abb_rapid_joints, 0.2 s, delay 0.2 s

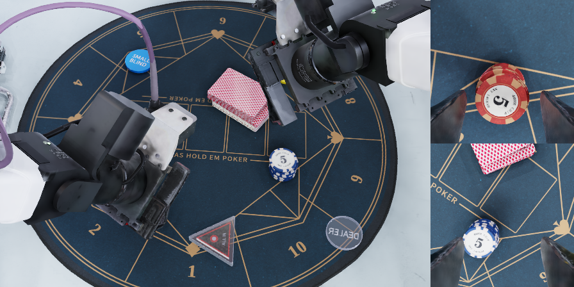R joints 33 102 76 -31 -1 0, 360 -72 114, 47 32 -83, 55 -83 -1, 61. L joints -38 79 35 -12 -2 -1, 235 126 40, 46 -33 -82, -59 -81 -1, 58. Camera -127 16 731, 56 2 -83, 4 -100 0
T_ROB_R: MoveAbsJ [32.8,101.9,76.3,-30.6,-0.7,-0.4], vmax, fine, tool0;
T_ROB_R: g_MoveTo 61.2;
T_ROB_L: MoveAbsJ [-38.3,79.4,35.1,-11.9,-1.8,-0.8], vmax, fine, tool0;
T_ROB_L: g_MoveTo 57.5;

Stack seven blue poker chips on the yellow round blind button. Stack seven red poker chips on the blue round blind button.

T_ROB_R: MoveAbsJ [36.4,97.8,66.8,-25.2,-1.1,0.0], vmax, fine, tool0;
T_ROB_R: g_MoveTo 57.5;
T_ROB_L: MoveAbsJ [-38.3,81.5,34.4,-8.8,-2.4,-1.4], vmax, fine, tool0;
T_ROB_L: g_MoveTo 57.6;
